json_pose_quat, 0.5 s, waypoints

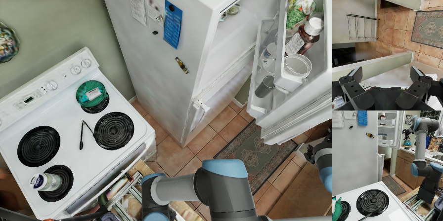R 601 -392 392, 75 -14 -64, -63 12 -77, 85. Camera 139 33 1099, 34 20 -92, 50 -86 0
{"arm": {"position": [0.601, -0.392, 0.392], "rotation": [0.269, -0.578, 0.698, -0.325], "gripper": 0.085}}

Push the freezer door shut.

{"arm": {"position": [0.605, -0.369, 0.392], "rotation": [0.276, -0.593, 0.686, -0.318], "gripper": 0.026}}
